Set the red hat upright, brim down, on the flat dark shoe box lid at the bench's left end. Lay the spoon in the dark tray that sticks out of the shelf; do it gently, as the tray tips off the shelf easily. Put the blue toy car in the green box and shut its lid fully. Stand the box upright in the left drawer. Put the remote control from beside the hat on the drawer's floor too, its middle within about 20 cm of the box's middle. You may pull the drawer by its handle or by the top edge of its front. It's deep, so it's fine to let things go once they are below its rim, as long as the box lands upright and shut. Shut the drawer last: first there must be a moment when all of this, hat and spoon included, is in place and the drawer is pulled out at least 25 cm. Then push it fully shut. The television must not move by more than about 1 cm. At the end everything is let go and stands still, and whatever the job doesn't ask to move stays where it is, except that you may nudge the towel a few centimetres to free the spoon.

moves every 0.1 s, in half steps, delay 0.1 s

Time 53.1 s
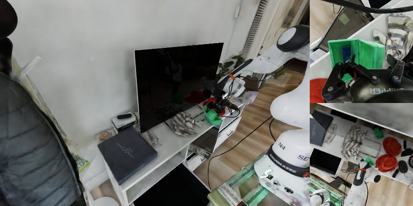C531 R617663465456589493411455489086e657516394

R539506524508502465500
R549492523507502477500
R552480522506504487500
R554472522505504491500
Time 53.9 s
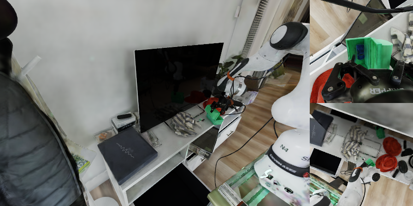C531 R631662468475597497404475489086e649511393

R533496514
R528504517501496496500
R524508518
R521512519
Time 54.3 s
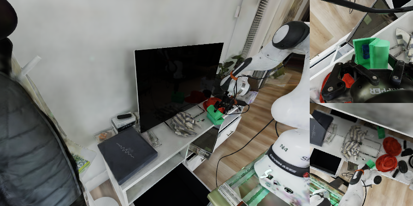C531 R638661468477597497403477490086e650510392

R515512521
R510514524501496498500
R507518525
R505522526
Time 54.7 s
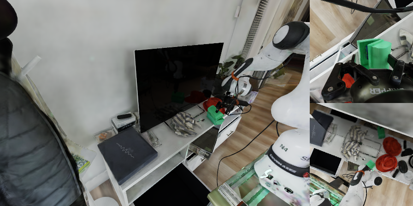C531 R642661467479598497403478490086e651510392

R505526526
R506528529
R502526528502496499500
R500522529
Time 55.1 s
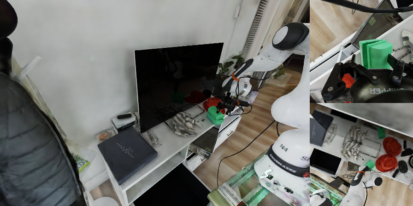C531 R644663467479598496403479490086e651511392

R495518530
R493514531
R492512533
R493512531
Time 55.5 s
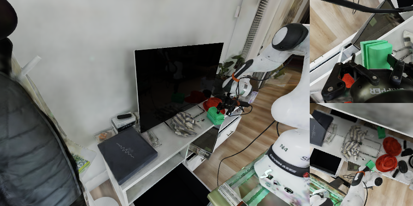C531 R644664467480598496403479489086e652512393

R491512529
R492512519
R497508511
R501504504
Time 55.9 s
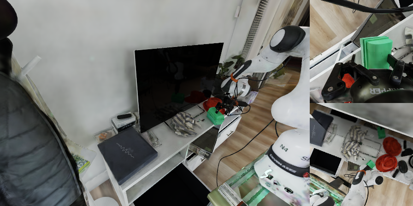C531 R643665470479598497403479488086e652514394

hold
R502496499
R501496496
R501496496
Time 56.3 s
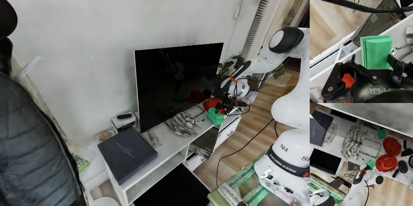C531 R643666471480598497403479488086e651515395

R501496496
R501496496
R501496496
R501496496
R499496496
R490478499500500494500
R481460501502498488500
R469458505504494474500
R462464509505494464500
R465490506503496468500
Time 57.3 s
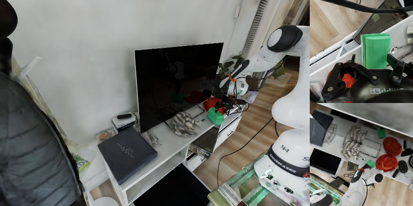C531 R642663473487599498402487484086e647513394

R470516502503498476500
R489538497502502486500
R507552496500504494500
R513560498
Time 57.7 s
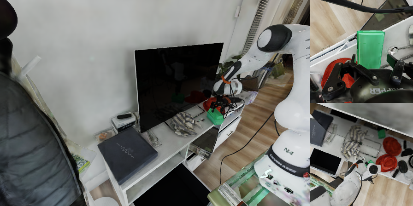C531 R637663474499600500402499480086e636512395

R512560502
R505556506
R499546510
R498538512
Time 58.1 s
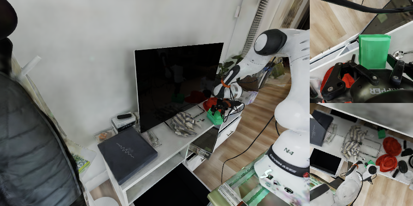C531 R638669472500600500402500481086e636515398

R498534514
R498532514
R498534512
R497534511
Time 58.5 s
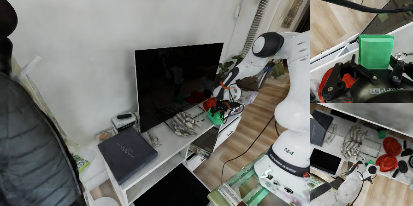C531 R638673472500600500402500481086e636518399

R497530510
R497524510
R499520510
R498516512
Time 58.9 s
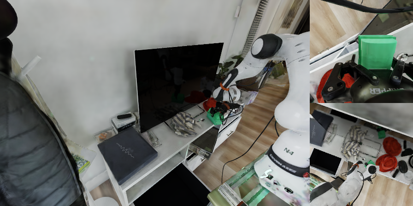C531 R638675472500600500402500481086e637520400

R499514510
R497514510500504500460
R497514510500504500460
R498514508500504500460
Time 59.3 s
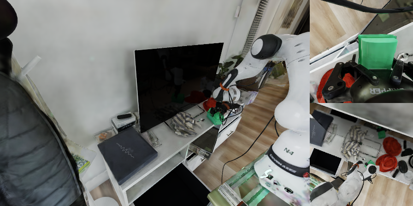C531 R638675473500600500402500481081e637520400

R498512506500502500460
R497512503500502500460
R498512501500500500460
R498512499
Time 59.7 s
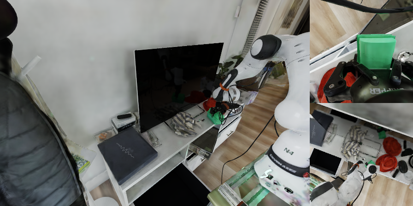C531 R638675474500600500402500482077e637520401

R498512499
R498512499
R498512499
R498512499
R498512499
R498512499
R498512499
R498512499
R498512499
R498512499
R498512499
R498512499
R498512499
R498512499
R498512499
R498512499
R498484499
R498458499
R497430497
R494402492
R485384475498498501490
R476376455496496501490
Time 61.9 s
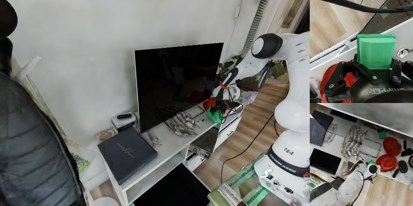C531 R639671476501600502402501482077e636518399

R459392427496492501490
R448410407496490501490
R443436391496488501490
R438452385496488501490
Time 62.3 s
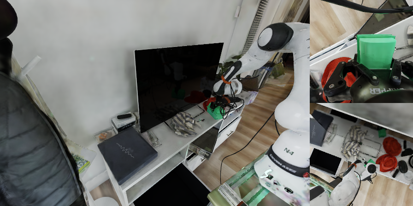C531 R634660472500600501402500479077e635509393

R440464388498488499490
R441468390500488500490
R442470393502488501490
R444468395502488501490
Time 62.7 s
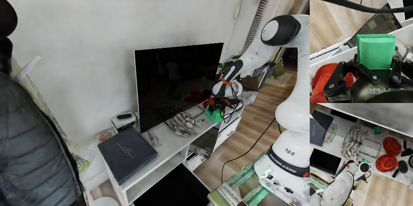C531 R625659459500600499404500473077e631504388

R446468396502488501490
R445468398502488501490
R445468398502488501490
R447468398502488501490
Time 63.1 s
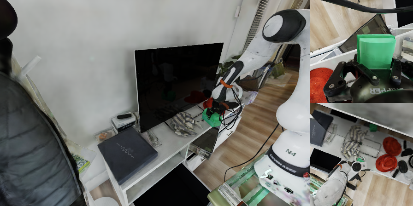C531 R616660447500600499405499468077e628500384

R447468398502488499490
R449468399502488499490
R451470400502488499490
R454470403502488499490
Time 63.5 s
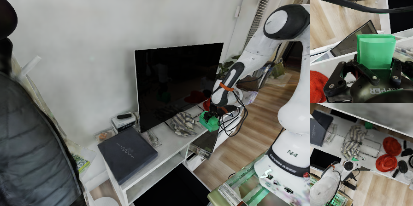C531 R606660435500600499408499462077e624498381

R458472404502488499490
R459472406504488499490
R459472406504488499490
R459472406504488499490
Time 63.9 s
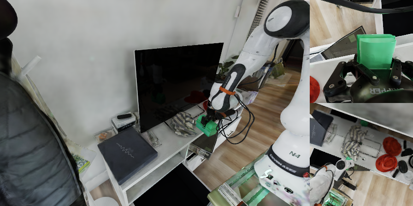C531 R597660423500600499410499456077e619496377

R459472406502488499490
R459474406502488501490
R459474408502488501490
R460476411504488501490
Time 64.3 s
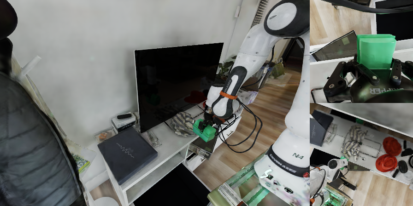C531 R588660411500600498413499450077e613495372

R462480411504488499490
R461482413504490499490
R459490413502490501490
R458496416502490501490
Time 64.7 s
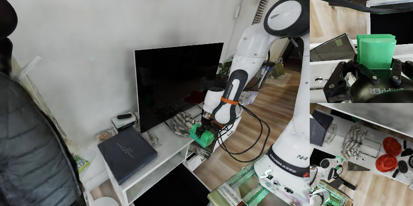C531 R580661399501600499416500445077e606494368

R461508421502492501490
R462518424502494501490
R463532428502494501490
R464542431
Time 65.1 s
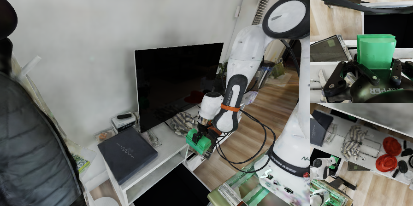C531 R571663388500600500419500441077e598496363

R466552440500496500490
R465558448
R465566458
R463572462
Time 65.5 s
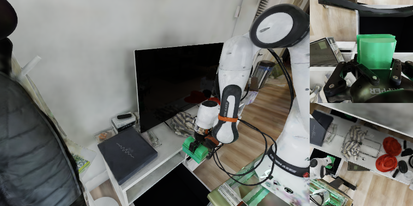C531 R565671378500600499421500439077e587502362

R465576464
R465580464
R465582464
R464582466
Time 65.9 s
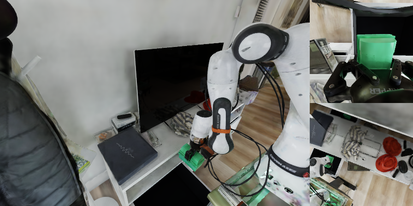C531 R559682372500600499421500438077e575513361

R466584469
R468584474
R471586477
R474588482
